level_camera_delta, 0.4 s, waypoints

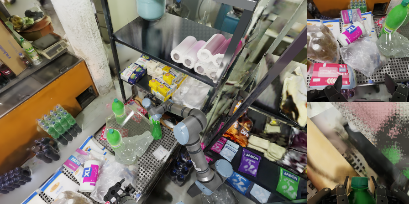R 0 1293 891, 18 87 46, 97 -24 8, 47. L -174 923 98, -38 87 32, 66 1 76, 88. Camera 1341, 0 81 59, 100 0 0

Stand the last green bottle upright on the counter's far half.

R500503501500500500496 L500500500500500500501
